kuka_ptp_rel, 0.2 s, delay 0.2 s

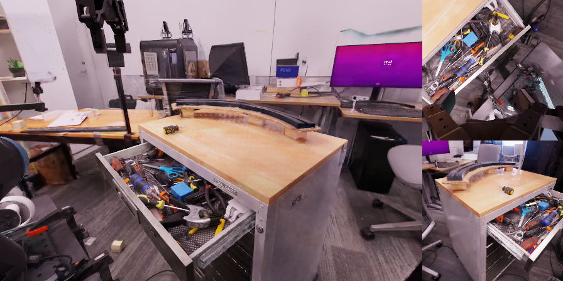R joints -203 -115 101 -75 -91 18, 328 5 306, -1 -1 -100, -66 -75 1, 85. Camera 188 -482 294, 58 72 -39, 77 -64 -3

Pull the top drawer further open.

PTP_REL {A1 3.16, A2 -0.93, A3 5.18, A4 -4.25, A5 0.07, A6 8.00}
GRIP(75.0)
